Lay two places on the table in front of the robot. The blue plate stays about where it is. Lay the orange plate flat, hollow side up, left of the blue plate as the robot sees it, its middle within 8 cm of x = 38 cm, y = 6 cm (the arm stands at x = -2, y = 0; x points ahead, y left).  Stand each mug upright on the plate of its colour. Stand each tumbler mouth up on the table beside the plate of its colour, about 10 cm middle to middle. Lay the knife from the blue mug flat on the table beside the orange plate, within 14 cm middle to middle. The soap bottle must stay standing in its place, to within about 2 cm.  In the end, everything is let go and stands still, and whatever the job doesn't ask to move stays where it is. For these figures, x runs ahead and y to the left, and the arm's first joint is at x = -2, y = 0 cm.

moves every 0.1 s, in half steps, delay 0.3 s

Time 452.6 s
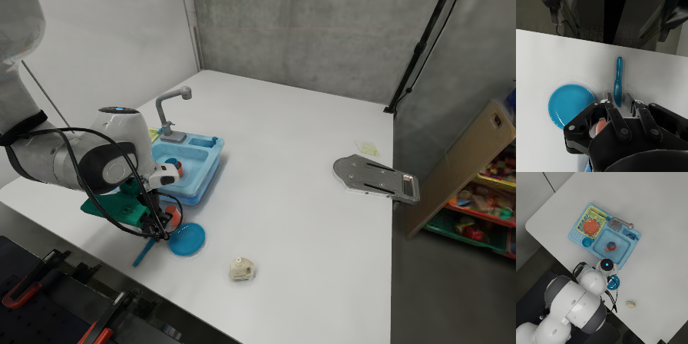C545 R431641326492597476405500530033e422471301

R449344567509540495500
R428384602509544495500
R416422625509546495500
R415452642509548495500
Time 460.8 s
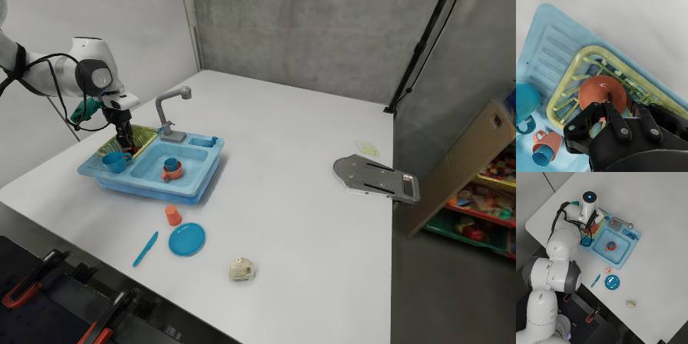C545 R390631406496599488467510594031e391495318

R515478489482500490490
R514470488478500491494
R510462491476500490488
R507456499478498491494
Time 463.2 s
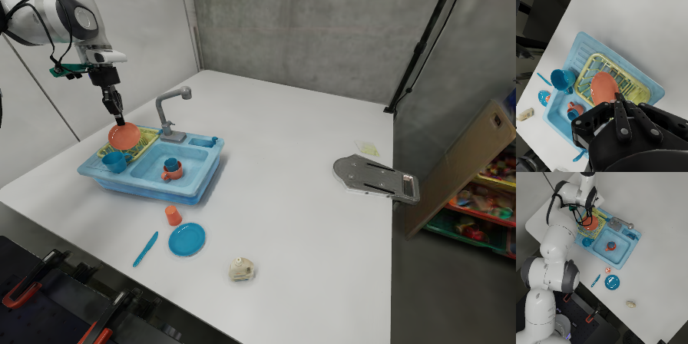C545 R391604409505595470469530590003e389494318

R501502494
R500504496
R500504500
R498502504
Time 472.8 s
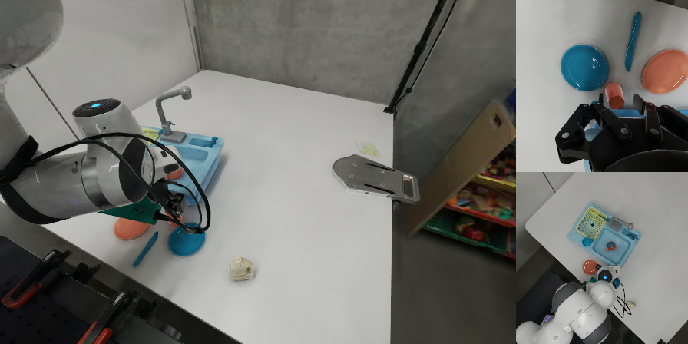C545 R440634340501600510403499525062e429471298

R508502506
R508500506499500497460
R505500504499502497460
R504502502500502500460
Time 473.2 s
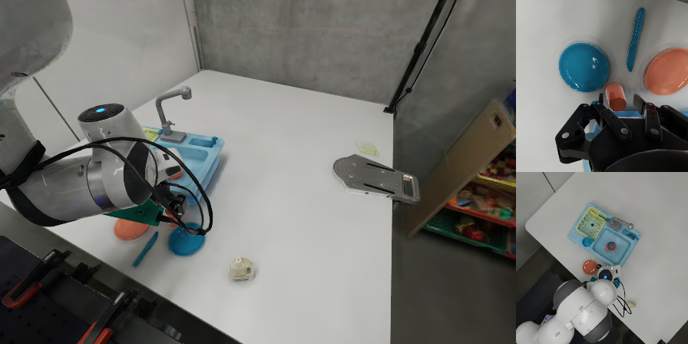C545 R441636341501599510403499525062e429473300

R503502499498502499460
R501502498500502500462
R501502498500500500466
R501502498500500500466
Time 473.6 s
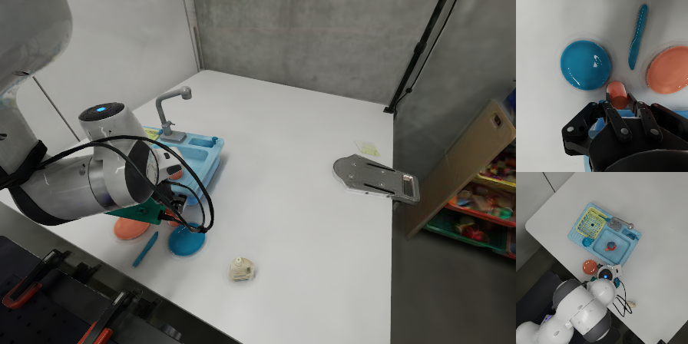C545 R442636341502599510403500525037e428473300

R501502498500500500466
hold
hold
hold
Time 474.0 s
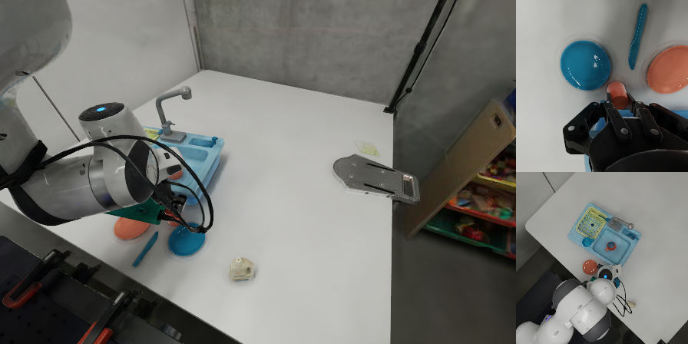C545 R442636341502599510403500526035e428473300

hold
R476474490
R455446478500504500490
R405434483500510500490
R363422489500514500490
R335434505500518500490
R324448516500522500490
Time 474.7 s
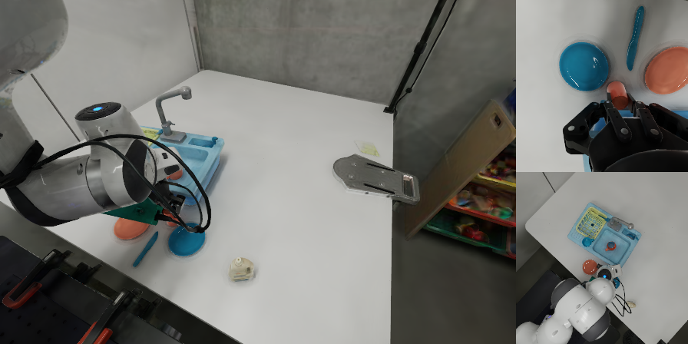C545 R439635341503599510404500526035e425472300

R327464517498524499490
R336476517496526498490
R342482517496526498490
R343484520496528498490
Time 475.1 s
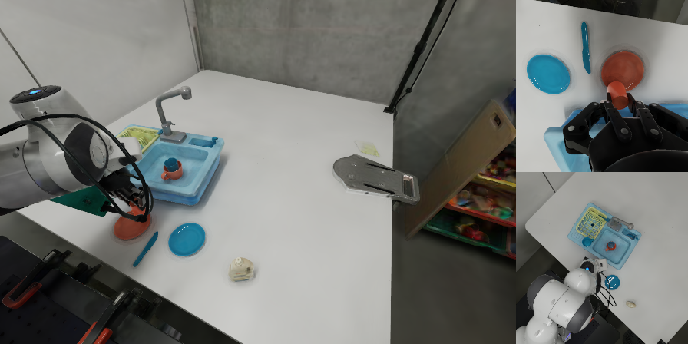C545 R415629344502599511406499534035e408466301

R343486526496528498490
R341486530496528498490
R341490532496526498490
R340494534496526500490
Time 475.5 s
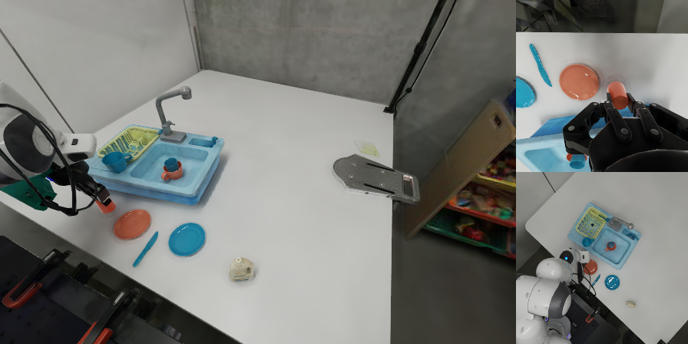C545 R390629349504599511411499545035e389466300

R342502533496524500490
R344512533496524500490
R373526526494520499490
R398536519494516499490
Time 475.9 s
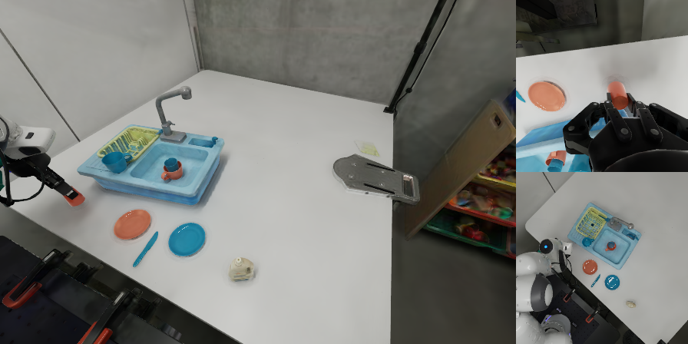C545 R365627354505599511417498556035e375467297

R438542513494512499490
R465540507494508499490
R484532502494506499490
R492522499494504499490
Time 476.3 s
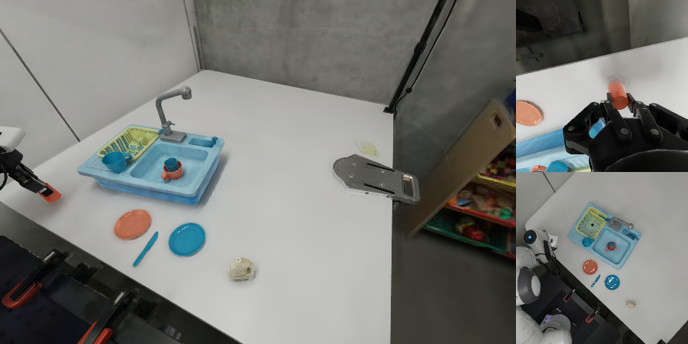C545 R345630358506599511422498562035e364471296

R493510497496504500490
R493502495495504502490
R494496493495504502490
R495496491495504502490
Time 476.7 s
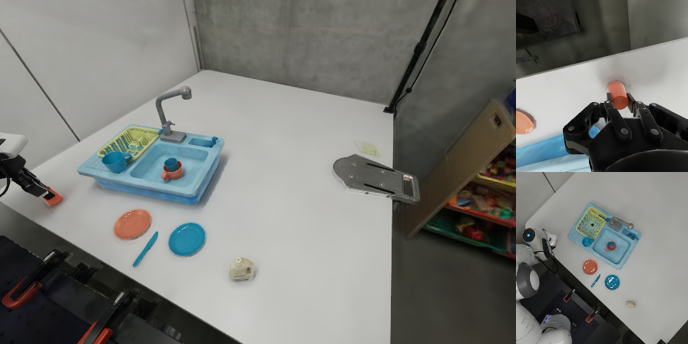C545 R343635360507599510422499563035e361476298

R495496491495504502490
R495496491495504502490
R495496491
R495496491
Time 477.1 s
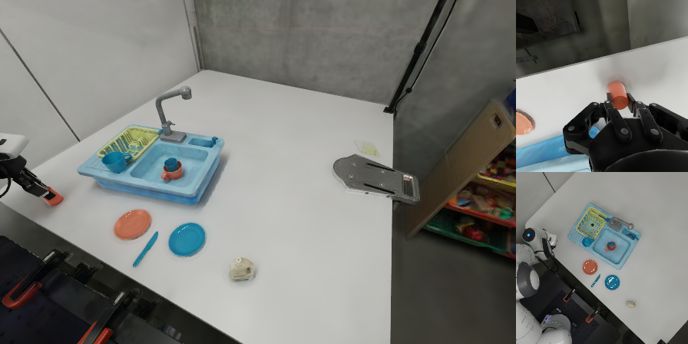C545 R343636360507599510423499564035e361477299

R499496493
R501496494
R502496494
R503496497
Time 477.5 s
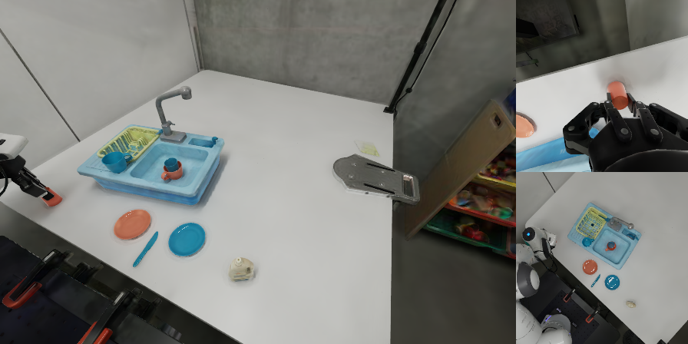C545 R342636360506599509424499565035e361477299

R503496497
R503496499
R503496499
R503496499
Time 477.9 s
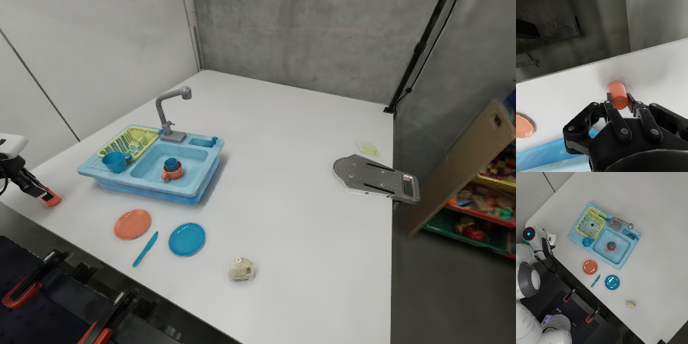C545 R342636359506600508424500565035e362477299

R503496499
R503496499
hold
hold
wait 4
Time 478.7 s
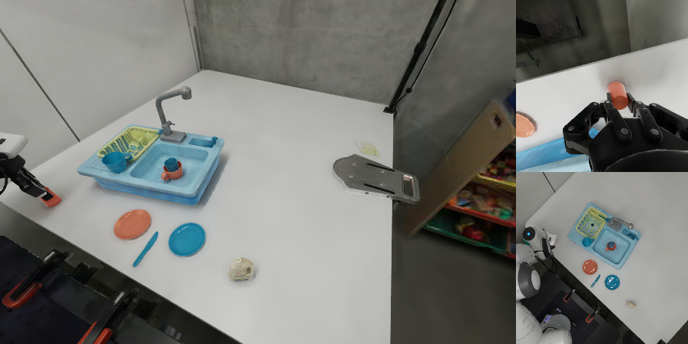C545 R342635359506600507424500565035e362476299

hold
R499502502501500498536
R499502502501500498536
R499502502501500498536
R499502502501500498527
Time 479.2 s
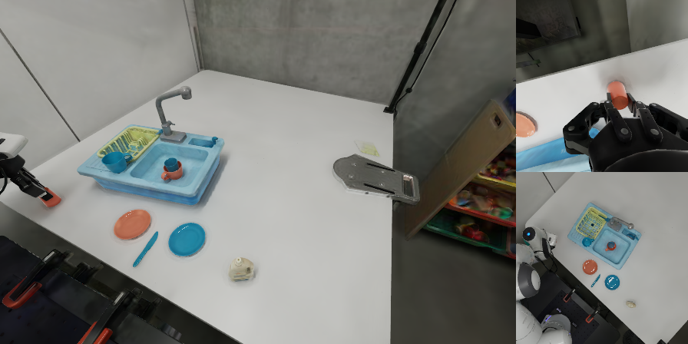C545 R342635359506600507424500565035e362476299

R499502502501500498518
R499502502501500498508
hold
hold
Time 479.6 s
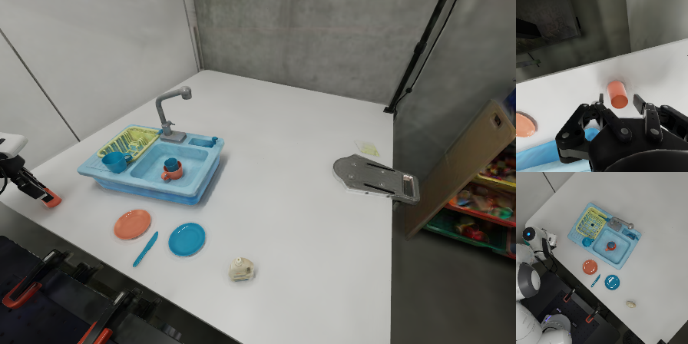C545 R342635359506600507424500565066e362476299

hold
hold
hold
hold
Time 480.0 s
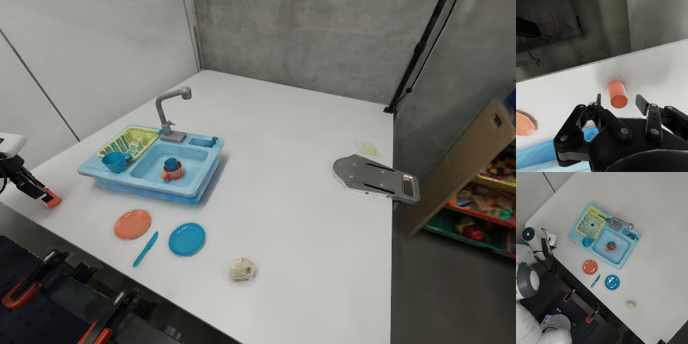C545 R342635359507599508423500564070e361476298

hold
R499504502505500498500
R499504502509500493500
R499508502520500485500
R497510501529500478500
R494512499541498470500
R494514499551496463500
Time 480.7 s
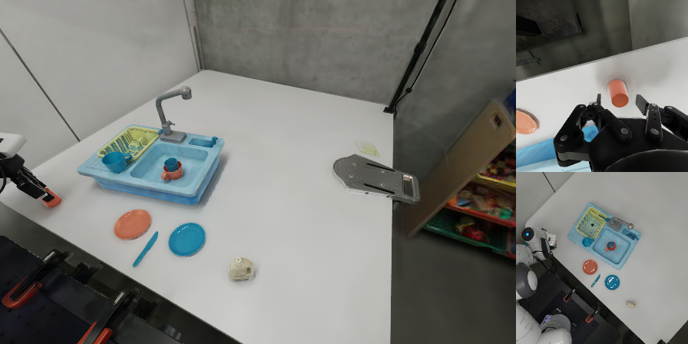C545 R343635359510599509424501565070e358477296

R497516503554494460500
R498516510556494461500
R502516516549494467500
R510516522543494471500
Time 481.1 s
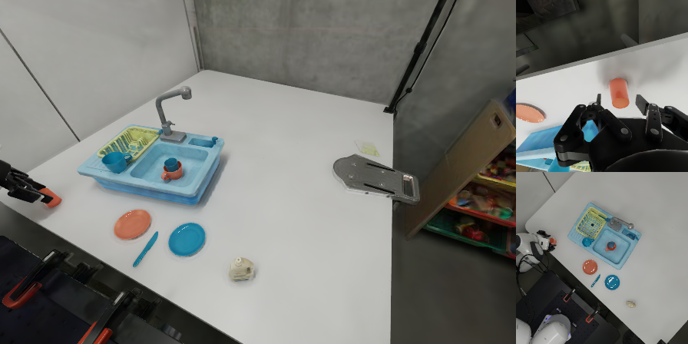C545 R342635358526593526425503566070e339483280

R513514525532496477500
R514512528525498482500
R510512526516500487500
R510510522510500491500
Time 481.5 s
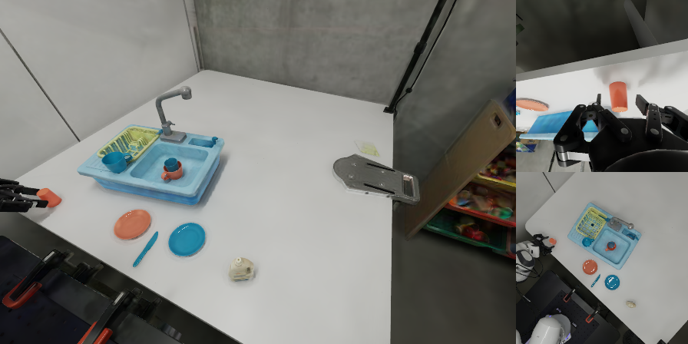C545 R341636356540579547424501565070e321500256

R508510517507500494500
R508508512
R508508508
R507508505
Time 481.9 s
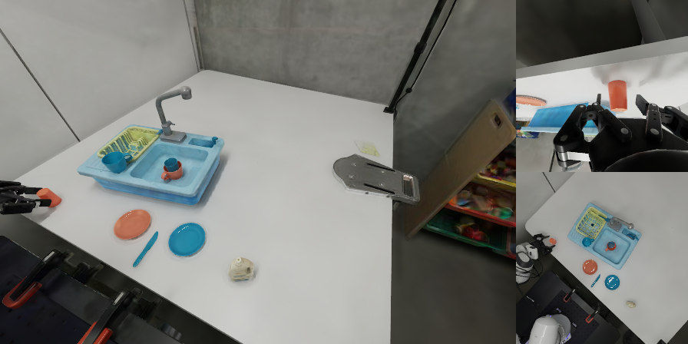C545 R342637359545571554423499564070e318509247

R507508505
R504506502
R502504501
hold
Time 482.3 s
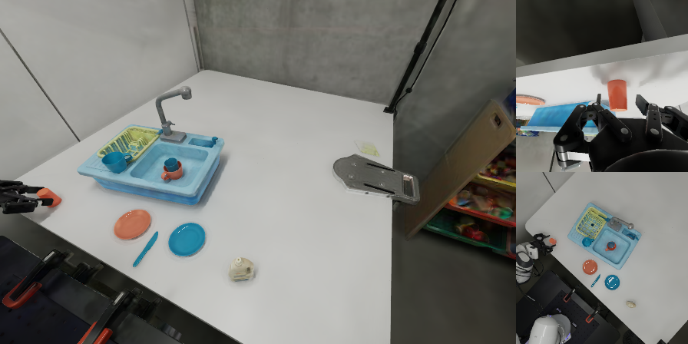C545 R342637359546570555423499564070e318511247

hold
hold
hold
R500502500497500501460
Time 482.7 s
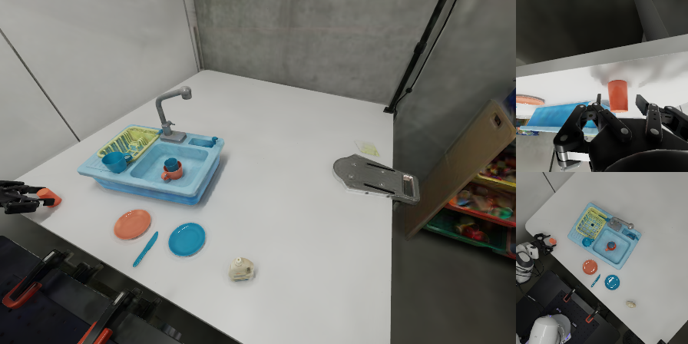C545 R342637360546569555423499564070e318512247

R500502500497500501460
R501502498497500501460
R499502497497500501460
R498502495497500501460
R498502495497500501463
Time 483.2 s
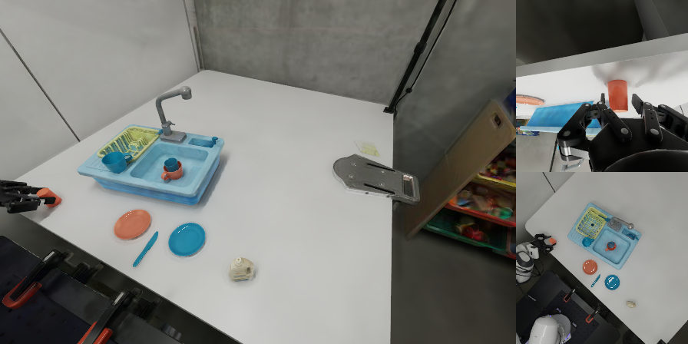C545 R343638360546570555423499564051e318512247

R498502495497500501464
R498502495497500501464
R498502495
R498502495
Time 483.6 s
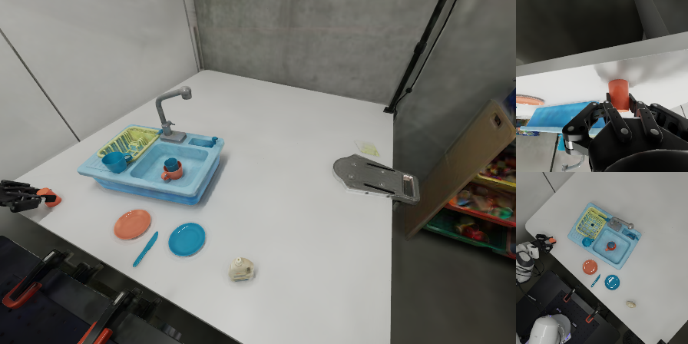C545 R343638360546570555424499565037e318512247

R498502495
R500502496
R499488497495498502490
R497476497489498504490
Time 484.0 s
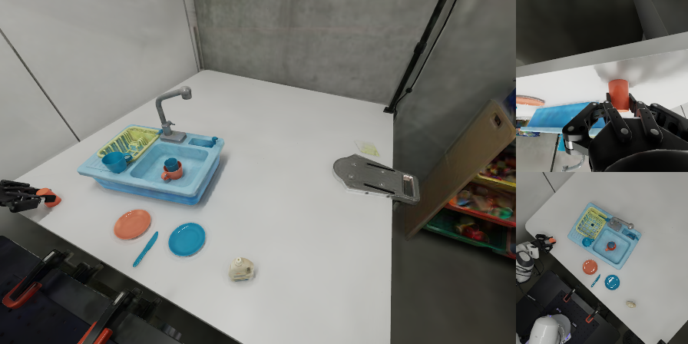C545 R343638360546570555424499565037e318511248

R493470497472498514490
R489464500456496522490
R486464503441496531490
R480462507432496541490
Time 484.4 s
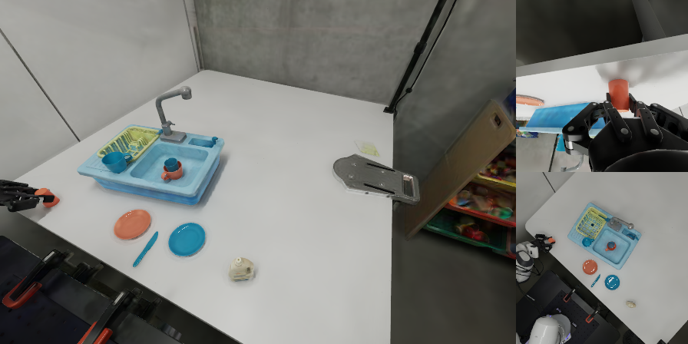C545 R341637360545572553423501564037e319508251

R473464506429494544490
R469470506429492544490
R468482504432490543490
R470500494431490540490
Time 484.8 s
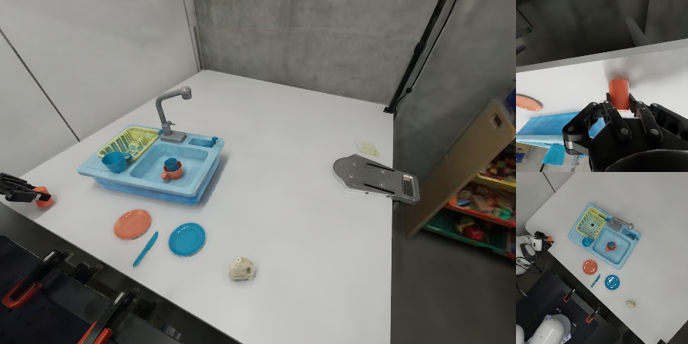C545 R339636360532590530422508561037e332490273

R468524482431490540490
R465542476428492541490
R462554473430492542490
R458566476429492544490
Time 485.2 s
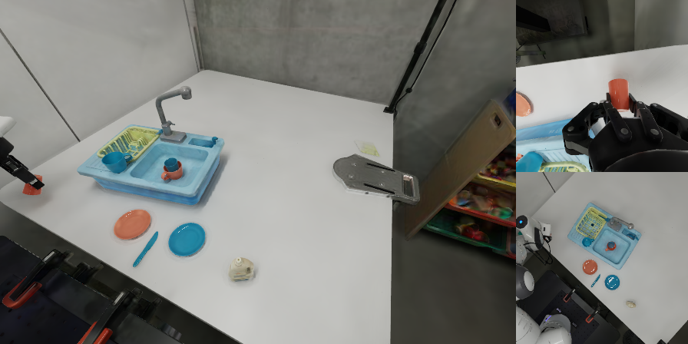C545 R335628364509600498417509555037e360476297

R456576477429492544490
R455582478426494545490
R456586481434496541490
R458590482441496536490
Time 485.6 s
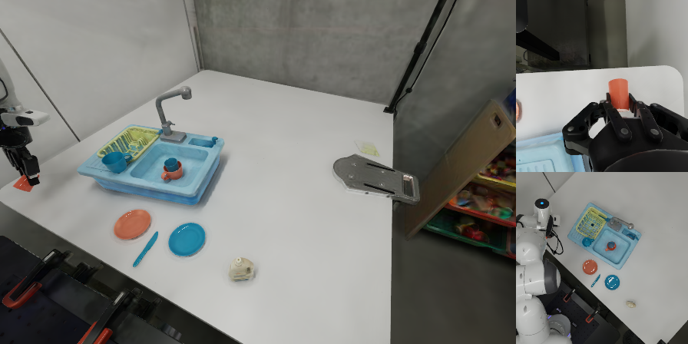C545 R332627364488593465412506547037e377483309

R463588480455498524490
R467582475465498515490
R469576471475500507490
R472570468482500501490
